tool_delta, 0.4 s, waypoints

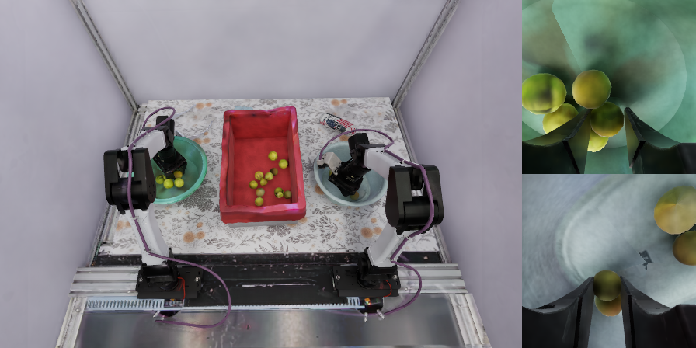R 299 925 472, -23 97 11, 49 2 87, 28. L -325 929 547, -17 97 16, 74 2 68, 33. Camera 956, -1 86 50, 100 1 0

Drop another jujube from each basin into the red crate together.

R569497395495517530488 L500543369483497516487
